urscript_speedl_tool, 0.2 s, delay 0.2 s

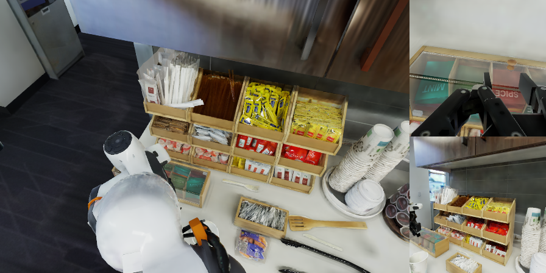R -158 812 443, 11 98 18, -98 8 20, 40. Camera 947, 1 77 64, 100 -1 0

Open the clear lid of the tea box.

speedl(in_tool([-0.012, 0.023, 0.017, -0.05, -0.07, 0.15]), a=5)
rq_move(139)
